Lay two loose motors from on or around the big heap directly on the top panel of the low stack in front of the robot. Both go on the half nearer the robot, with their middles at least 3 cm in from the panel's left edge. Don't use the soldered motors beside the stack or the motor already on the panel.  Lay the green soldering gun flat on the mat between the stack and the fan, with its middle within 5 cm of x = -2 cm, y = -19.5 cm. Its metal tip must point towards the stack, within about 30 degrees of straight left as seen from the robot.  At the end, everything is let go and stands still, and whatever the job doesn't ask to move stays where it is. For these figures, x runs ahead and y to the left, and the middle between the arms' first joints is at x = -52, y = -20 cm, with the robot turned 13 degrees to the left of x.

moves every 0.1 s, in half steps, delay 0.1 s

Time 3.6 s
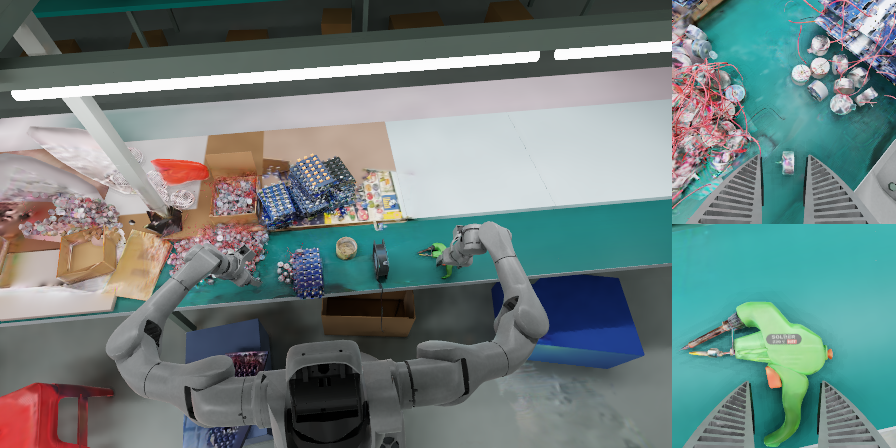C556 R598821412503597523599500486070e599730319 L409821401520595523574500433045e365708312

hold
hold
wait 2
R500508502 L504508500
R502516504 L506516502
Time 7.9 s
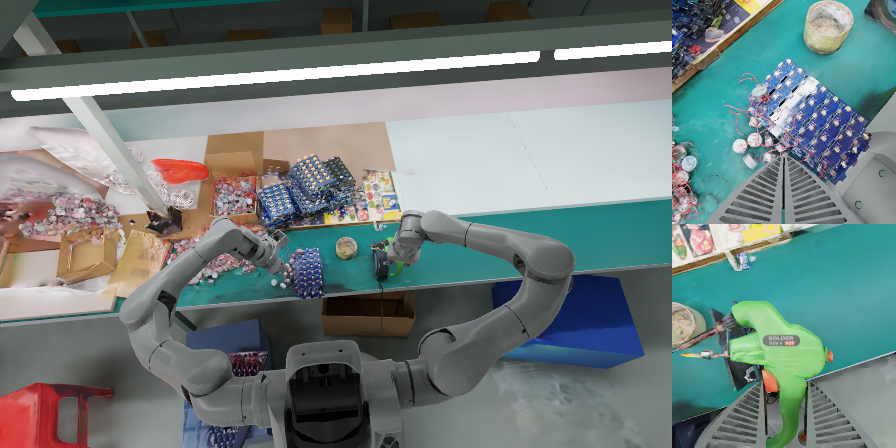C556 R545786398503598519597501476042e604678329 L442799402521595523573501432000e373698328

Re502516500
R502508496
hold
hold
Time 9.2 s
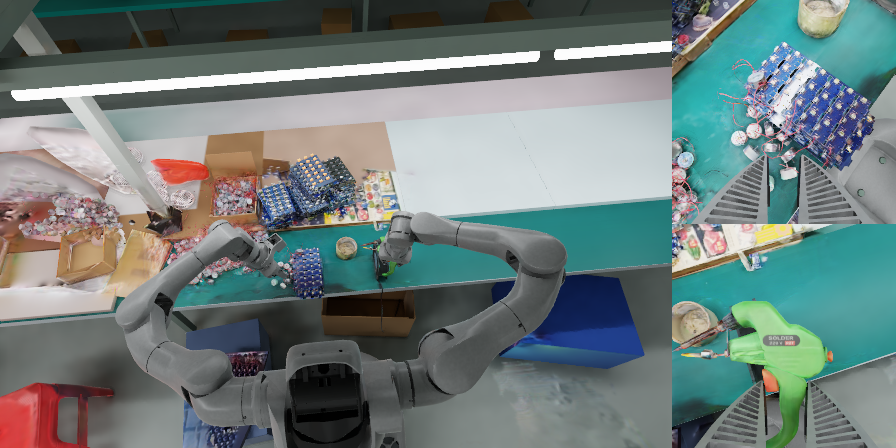C556 R536785397504598521597501476042e599677335 L437804399522596519567499425033e371697326

R385504481502504496490e414464584 L448518496504528498500e478460472
R379506483504502496490 L451506508506526498500
R411552483 L460512501504524498500
R443594482 L462514499502520498500
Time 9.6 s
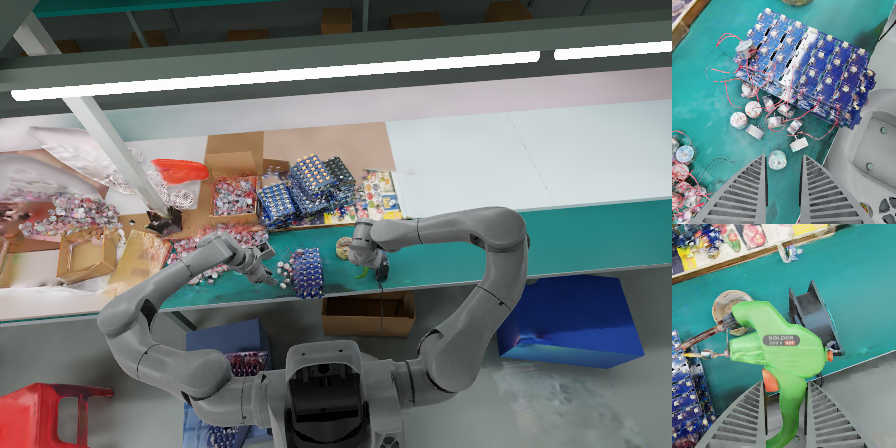C556 R513786395506597523597500474042e584673350 L428810396526596514551499414036e367691322

R477616488 L478506500502510500500
R498622494 L492498503
R508610495e489576509 L498498504
R504594494e490572505
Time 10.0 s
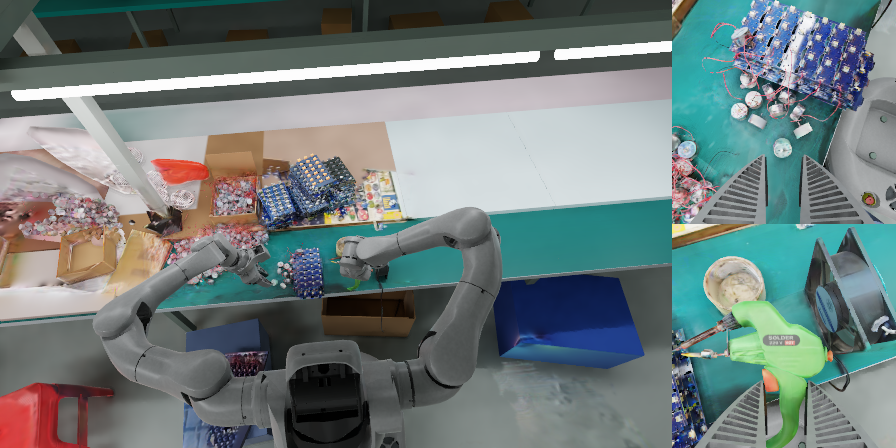C556 R508807394506597523597500475042e576683356 L424811396527595513545499411036e366691320

R505574492
R502556494
R502532498
R502516500
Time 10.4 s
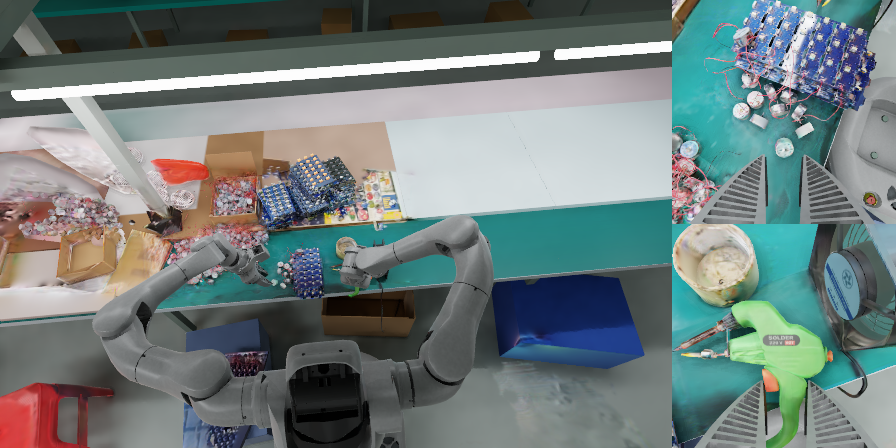C556 R508820393506597522597500474042e574693357 L424811396527595513545500411036e366691320

R504506502500502500522
R504504502500502500522
R502504500500502500521
R502502500500500500505
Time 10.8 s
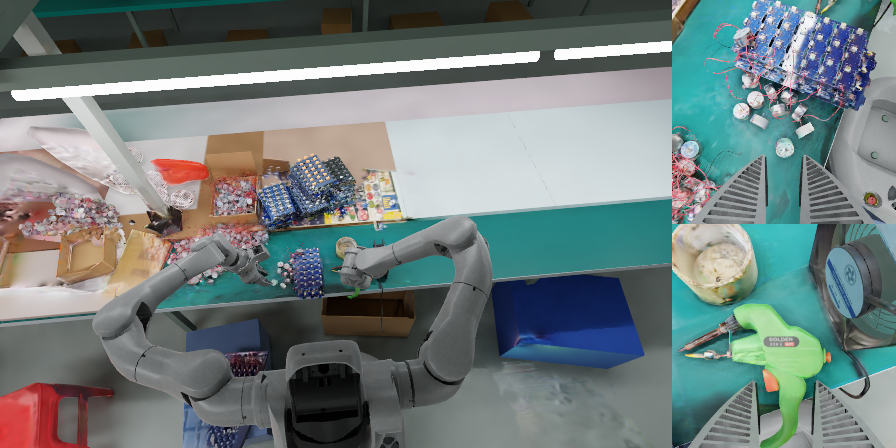C556 R508821393506597522597500474059e574694357 L424811397527595514545500411036e366691320

hold
hold
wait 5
R500468500 L506514502
R500436500 L512530505500502498500
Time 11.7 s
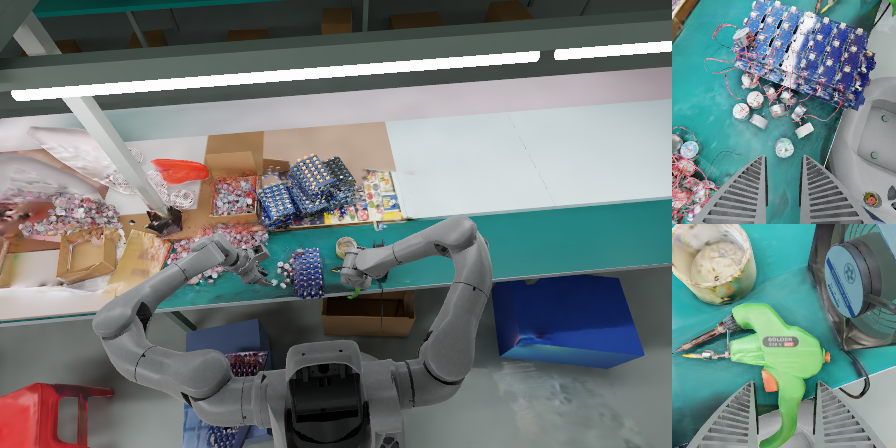C556 R509821393507597522597500474062e575693357 L424811397527595514545500411036e366691320

R504410494 L514538505
R509398491 L510538505
R524406474 L508532505
R537416463 L506526504
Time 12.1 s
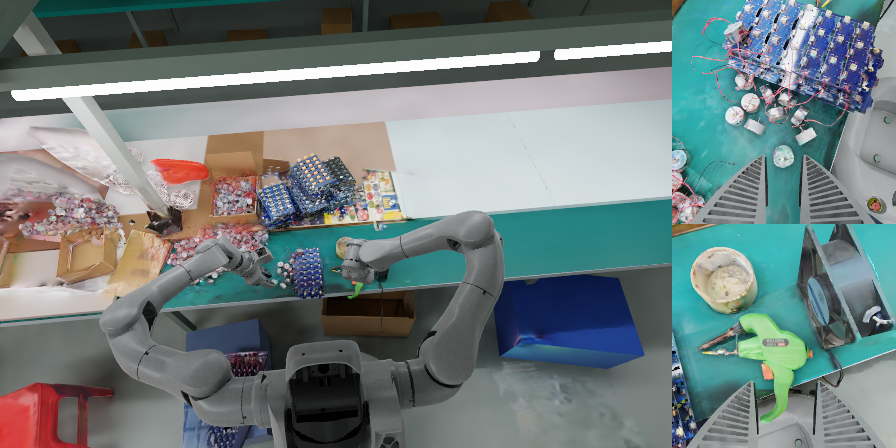C556 R511804391507597522597499474062e580684354 L426817397528595513544500410036e368694323

R541434459 L504518504
R537444465 L502512502
R522468480e520470477 L500508502
R504486496e502482494 L500504502
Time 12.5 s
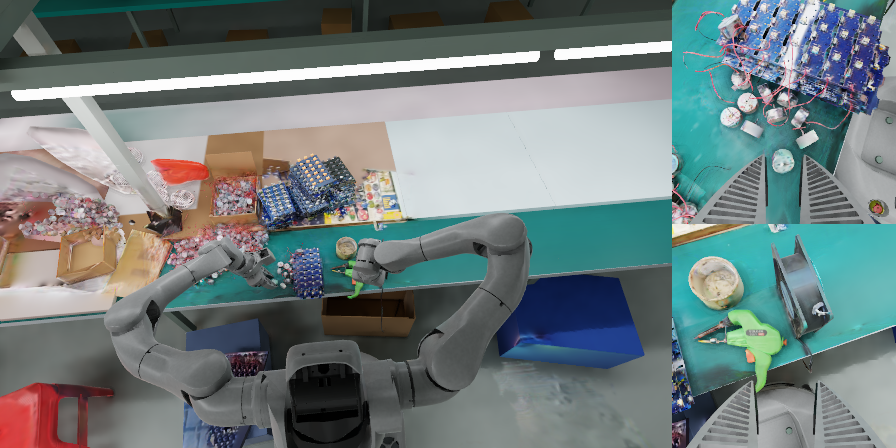C556 R518793383507597522596499474062e589676347 L427820398528595513544499410036e369695324

R498496500
hold
R498500496
hold
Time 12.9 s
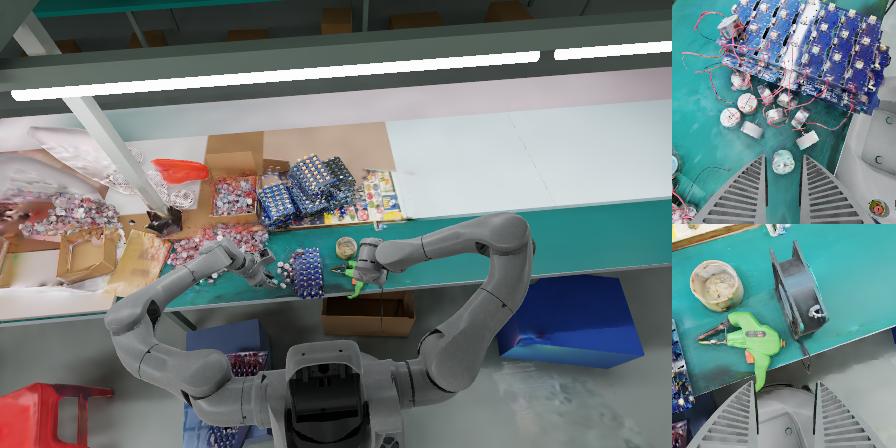C556 R518791383506597523597500474062e589674346 L427820398528595513544500410036e369696324

hold
hold
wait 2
L502508500
L504516502
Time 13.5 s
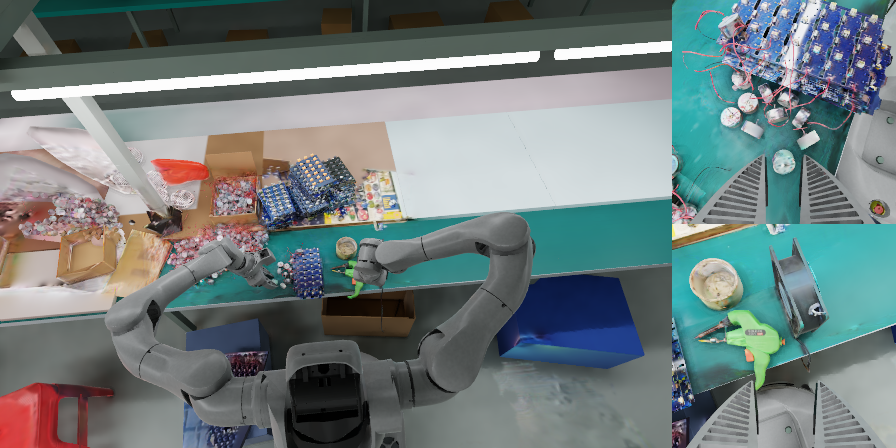C556 R518792383506597522597500474062e589674346 L427821398528595513544500410036e369696324

L504512500500500500463
L504504500500500500463
L502500500500500500477
L502500498500500500477
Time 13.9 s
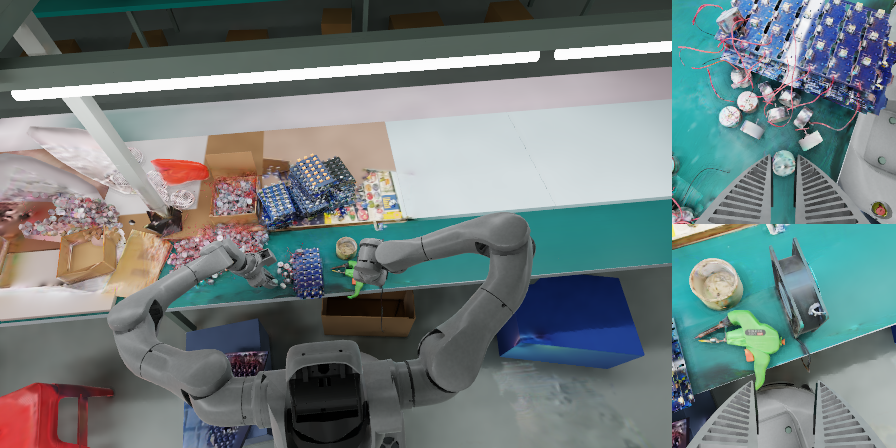C556 R518792383506597522597500474062e589674346 L427823398527595514544500410023e369697325

L500500498500500500477
L494478494
L489456491
L480432493
